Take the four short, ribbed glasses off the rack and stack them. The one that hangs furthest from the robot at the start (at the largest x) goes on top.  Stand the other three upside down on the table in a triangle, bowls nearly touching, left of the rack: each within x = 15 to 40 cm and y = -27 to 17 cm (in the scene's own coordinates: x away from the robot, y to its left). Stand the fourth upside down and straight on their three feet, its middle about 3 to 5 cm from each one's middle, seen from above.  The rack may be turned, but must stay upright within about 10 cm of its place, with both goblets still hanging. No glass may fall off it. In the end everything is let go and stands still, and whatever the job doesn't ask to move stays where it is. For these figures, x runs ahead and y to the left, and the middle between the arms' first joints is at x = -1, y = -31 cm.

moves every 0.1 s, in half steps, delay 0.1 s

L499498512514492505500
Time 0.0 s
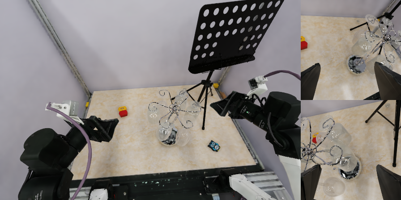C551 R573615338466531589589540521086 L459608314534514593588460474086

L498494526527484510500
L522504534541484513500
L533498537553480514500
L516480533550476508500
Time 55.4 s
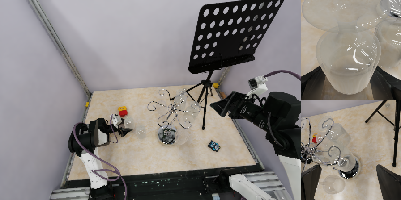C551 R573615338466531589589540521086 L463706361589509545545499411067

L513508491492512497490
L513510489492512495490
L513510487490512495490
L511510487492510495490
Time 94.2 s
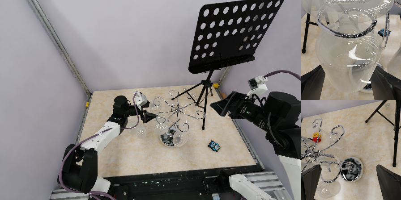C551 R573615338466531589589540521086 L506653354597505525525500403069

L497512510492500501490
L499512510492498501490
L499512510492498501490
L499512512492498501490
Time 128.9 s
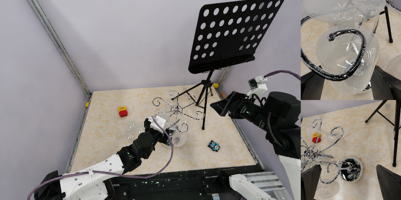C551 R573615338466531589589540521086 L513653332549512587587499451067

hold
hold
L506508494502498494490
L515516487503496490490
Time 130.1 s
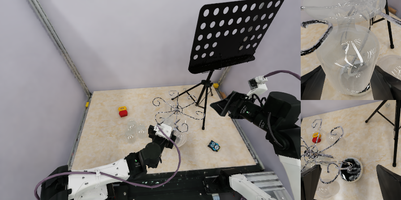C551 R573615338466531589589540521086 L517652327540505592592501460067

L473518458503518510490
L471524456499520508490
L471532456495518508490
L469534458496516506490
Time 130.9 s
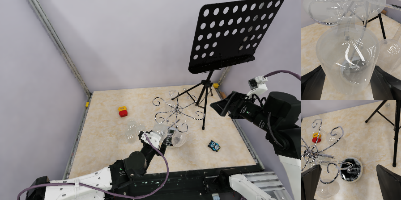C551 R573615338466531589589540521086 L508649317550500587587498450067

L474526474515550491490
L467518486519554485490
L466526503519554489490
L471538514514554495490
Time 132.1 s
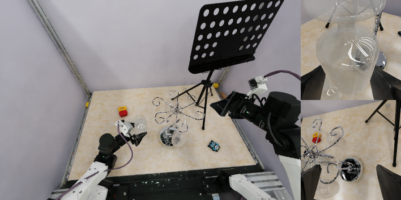C551 R573615338466531589589540521086 L487664335577497564564497423067

L463514535513528513490
L466520530511522511490
L468526524509524511490
L471526518509526509490
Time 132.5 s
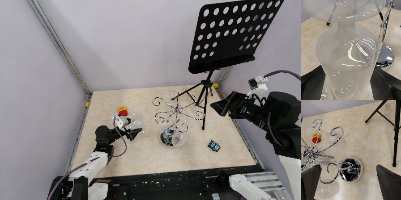C551 R573615338466531589589540521086 L481668342581499558558499419067

L466528524509524509490
L466528522507520509490
L482520505508518507490
L490516499506514506490
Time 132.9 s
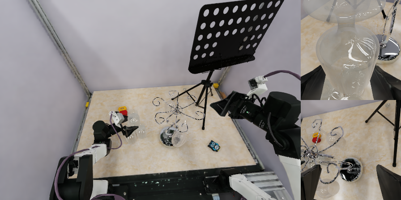C551 R573615338466531589589540521086 L475672348585501553553500415067

L492520497502512504490
L490526501498508502490
L488530503494506502490
L490528501494504502490
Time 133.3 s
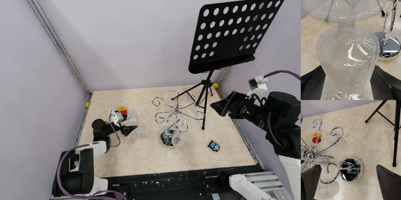C551 R573615338466531589589540521086 L474674349587501550550501413067

L492522499494504502490
L492522501494504502490
L490526501492504499490
L492526497492504499490
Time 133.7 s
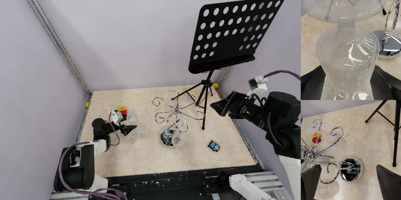C551 R573615338466531589589540521086 L473675351587502549549499413067

L494522494494504500490
L497514490
L497510488
L497510488
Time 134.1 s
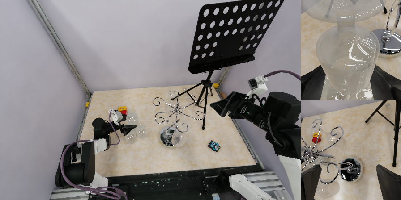C551 R573615338466531589589540521086 L472677352587502549549499413067

L497512490494504502490
L499512490494504500490
L501512492
L501510492
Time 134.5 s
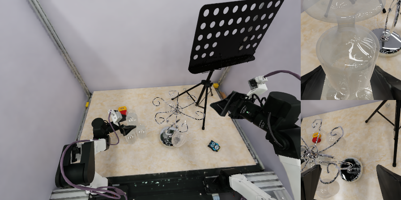C551 R573615338466531589589540521086 L472677351588502548548498412067

L500508496
L500508496
L500508498
L500508498
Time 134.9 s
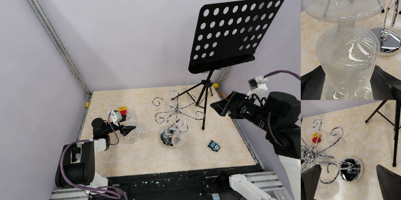C551 R573615338466531589589540521086 L472677351588502547547498412067

L500508498
L500506498
L500504498
L500504498
hold
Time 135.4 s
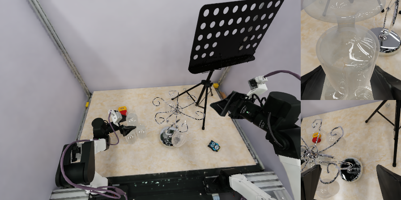C551 R573615338466531589589540521086 L472678351588503547547497412067

hold
hold
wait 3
L500512496
L501524490
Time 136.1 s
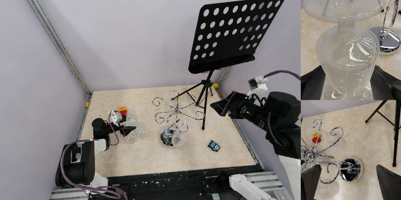C551 R573615338466531589589540521086 L472678350588503547547496412067

L500524496
L498514506
L497496512510498503490
L497486512512498503490
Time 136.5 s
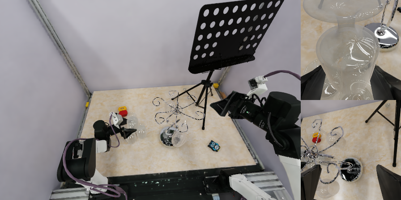C551 R573615338466531589589540521086 L472684349588505547547492412067

L497486510510498503490
L497486508510498503490
L497486508510500503490
L497486508510500501490
L497492508508500501490
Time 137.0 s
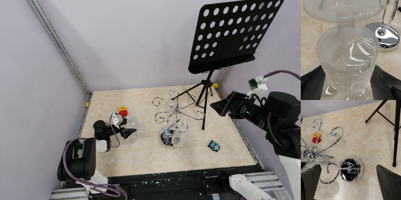C551 R573615338466531589589540521086 L472684349588504547547493412067

L497498508508500501490
L500506506
L500512506
L500508504
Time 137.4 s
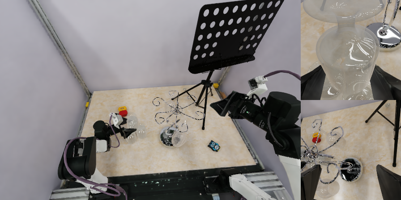C551 R573615338466531589589540521086 L472684350588503547547496412067

L500506502
L500506500498500500518
L500506500498500500518
L500506498498500500516
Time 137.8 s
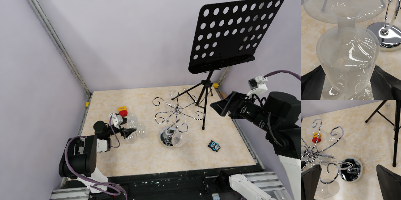C551 R573615338466531589589540521086 L472684350588503547547498412075

L500506498
L500506498
L500504498
L500504498
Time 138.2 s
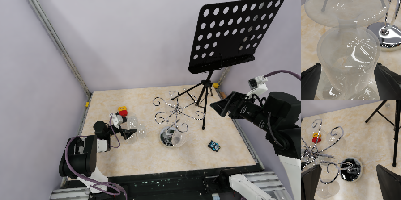C551 R573615338466531589589540521086 L472684350588503547547498412084

L490492493
L479482486496500502500
L463464479496500504500
L456446469496502506500
L451432460498504506500
L449430458496508506500
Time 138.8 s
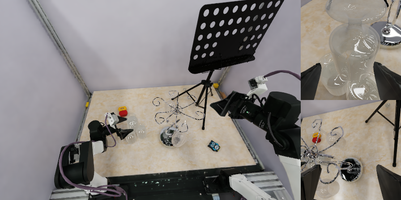C551 R573615338466531589589540521086 L464678348586505551551499414084

L453440460492508505500
L461452461488510503500
L483476463486510499500
L501494464484512495500
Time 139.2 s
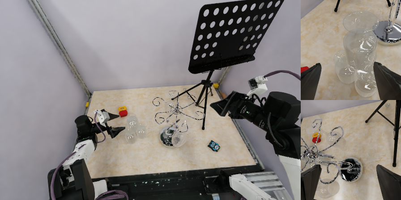C551 R573615338466531589589540521086 L455668347585509552552503415084

L510502469486510493500
L514494475494510494500
L511484483500508496500
L509480487502508496500
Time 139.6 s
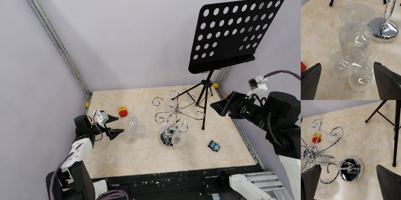C551 R573615338466531589589540521086 L455671344586511551551497414084

L509480487502508496500
L509482489502508498500
L506482494504506498500
L504488498
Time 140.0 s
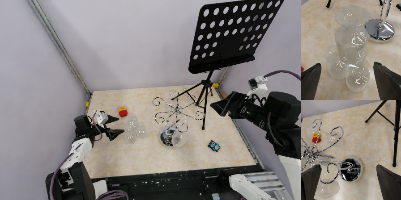C551 R573615338466531589589540521086 L456670343587510548549496413084

L502496498
hold
hold
hold
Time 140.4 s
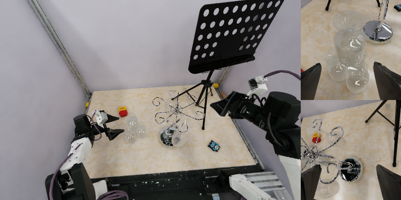C551 R573615338466531589589540521086 L456668342588509547548497412084

hold
hold
hold
L500504500
L500506500
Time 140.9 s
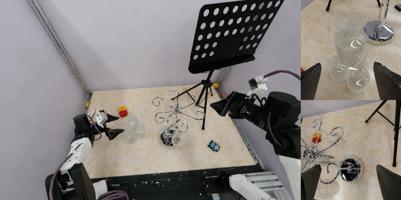C551 R573615338466531589589540521086 L456668343588508547548498412084

L500506500
L500506500
L500506500
L500506500
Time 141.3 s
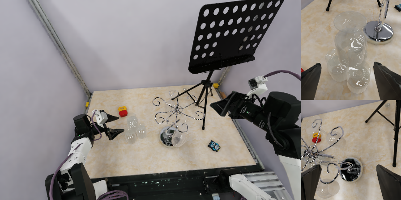C551 R573615338466531589589540521086 L456668343588508547548498412084

L500506500
L500506500
L500506500
L500506500
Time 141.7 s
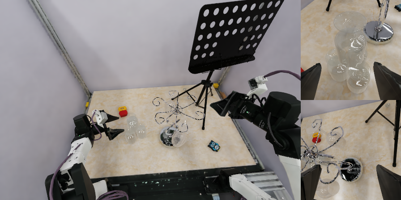C551 R573615338466531589589540521086 L456668343588508547548498412084

L500504500
L500504498
L500504500
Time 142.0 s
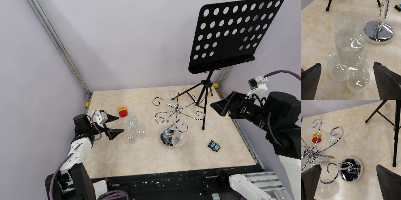C551 R573615338466531589589540521086 L456668343588508547548498412084

done
